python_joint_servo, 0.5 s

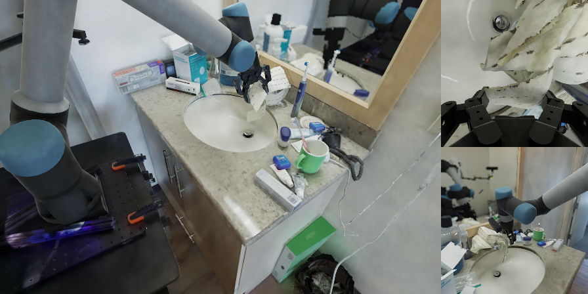R joints -180 -61 98 -140 -107 -84, 665 66 100, 21 -29 -93, 96 -10 25, 66. Camera 167 -513 561, 37 62 -70, 86 -50 1
arm.servo_j([-3.136, -1.071, 1.718, -2.436, -1.864, -1.464])
arm.gripper.move(0.066)

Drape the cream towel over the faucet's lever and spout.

arm.servo_j([-3.137, -1.077, 1.722, -2.438, -1.862, -1.464])
arm.gripper.move(0.026)
